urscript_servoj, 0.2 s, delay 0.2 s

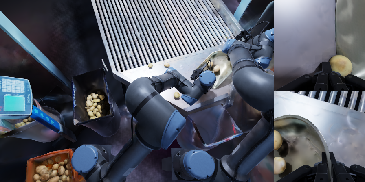R joints -110 -124 -87 -46 106 -57, 664 -555 97, 30 18 -94, 60 -80 3, 7. L joints -134 -134 -88 -22 88 -85, 467 -407 17, 28 -33 -90, 58 -69 44, 1. Camera -17 18 1014, 40 2 -92, 4 -100 0
servoj([-1.9161, -2.1615, -1.5140, -0.8088, 1.8535, -0.9878]) # right
rq_move(235) # right
servoj([-2.3382, -2.3391, -1.5386, -0.3860, 1.5304, -1.4920]) # left
rq_move(253) # left

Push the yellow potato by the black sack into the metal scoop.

servoj([-1.9161, -2.1604, -1.5141, -0.8078, 1.8528, -0.9878]) # right
rq_move(255) # right
servoj([-2.3379, -2.3773, -1.5290, -0.2731, 1.5221, -1.4950]) # left
rq_move(255) # left
